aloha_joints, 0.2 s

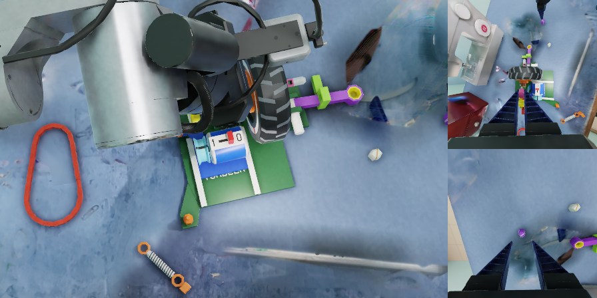R joints 91 -148 -80 -61 -115 67 96, 443 -416 61, -6 1 -100, 3 100 1, 45. L joints -100 50 -61 -105 84 73 85, 416 -42 255, 33 -41 -85, -94 -25 -25, 13. Camera 155 -2 858, 27 -3 -96, -1 -100 3
[-1.739, 0.879, -1.069, -1.839, 1.475, 1.275, 1.479, 0.12, 1.585, -2.591, -1.394, -1.069, -2.000, 1.174, 1.680, 0.44]

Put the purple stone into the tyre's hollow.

[-1.739, 0.879, -1.069, -1.839, 1.475, 1.275, 1.479, 0.00, 1.604, -2.603, -1.390, -1.061, -2.000, 1.153, 1.674, 0.43]
